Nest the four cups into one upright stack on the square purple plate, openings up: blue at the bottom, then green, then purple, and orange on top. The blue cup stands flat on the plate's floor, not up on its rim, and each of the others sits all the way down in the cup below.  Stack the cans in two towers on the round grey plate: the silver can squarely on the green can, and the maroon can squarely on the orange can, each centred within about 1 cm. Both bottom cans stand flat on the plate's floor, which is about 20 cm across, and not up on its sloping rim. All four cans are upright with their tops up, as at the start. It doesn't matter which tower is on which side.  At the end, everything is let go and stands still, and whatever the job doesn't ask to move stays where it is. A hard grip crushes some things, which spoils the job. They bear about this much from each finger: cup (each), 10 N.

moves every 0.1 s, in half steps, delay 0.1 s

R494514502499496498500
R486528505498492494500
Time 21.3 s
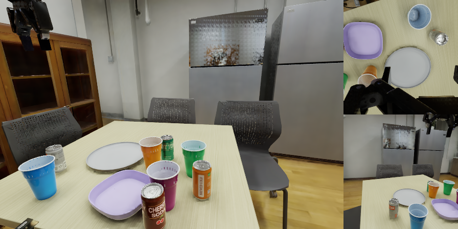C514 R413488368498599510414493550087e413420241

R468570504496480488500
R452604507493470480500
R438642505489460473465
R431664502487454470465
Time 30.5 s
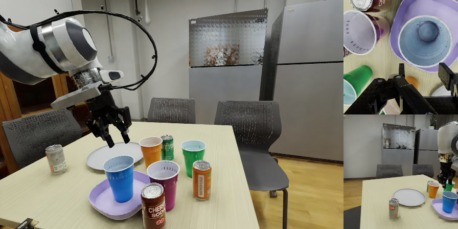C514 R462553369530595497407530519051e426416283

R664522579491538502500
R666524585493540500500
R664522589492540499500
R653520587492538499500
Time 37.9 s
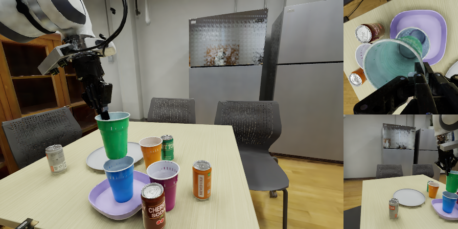C514 R451534367523596485421528555006e418415271

hold
hold
hold
hold
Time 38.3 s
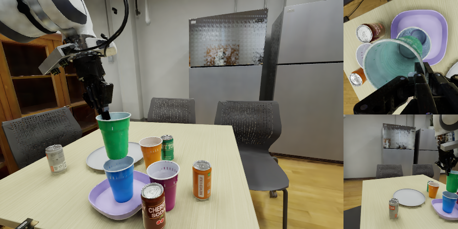C514 R452534367523596485421528554006e419415272

hold
R498514504
R498526507
R497558510
R498586514
R501612514
R506628511
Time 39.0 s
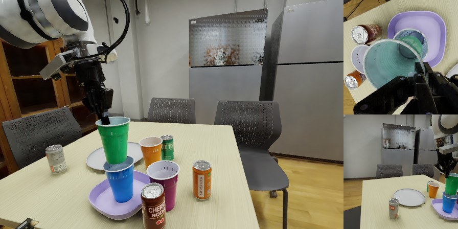C514 R451539367522596484420527554006e420415276

R505628506
R502620503
R500596503
R498574501
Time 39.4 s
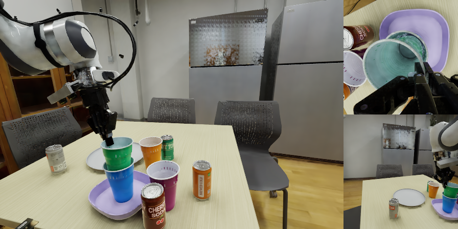C514 R451555367522596483420528554006e426417286

R500548503503500498540
R501530502505500496540
R500506497504500495540
R502490493504500495533
